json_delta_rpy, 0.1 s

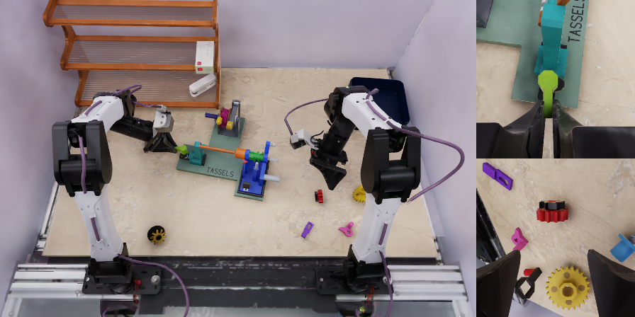R 272 -258 80, -43 29 -86, 86 -15 -48, 69. L 373 193 74, -6 -86 -50, -100 6 1, 9. Camera -154 12 966, 48 -1 -88, 0 -100 1

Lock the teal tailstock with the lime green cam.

{"left": {"position": {"x": -0.7, "y": 0.1, "z": -0.5}, "grip": 0.00}}
